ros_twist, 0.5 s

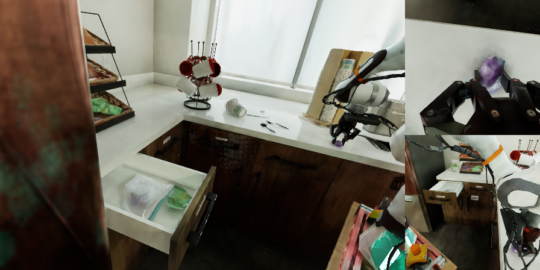R 267 -523 14, 0 0 -100, 84 54 0, 40. Camera 152 653 389, 61 -67 -42, -69 -71 12

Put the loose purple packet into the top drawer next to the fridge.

twist: {linear: {x: 0.001, y: 0.000, z: 0.126}, angular: {x: 0.00, y: 0.00, z: 0.00}}
gripper: {position: 0.040}
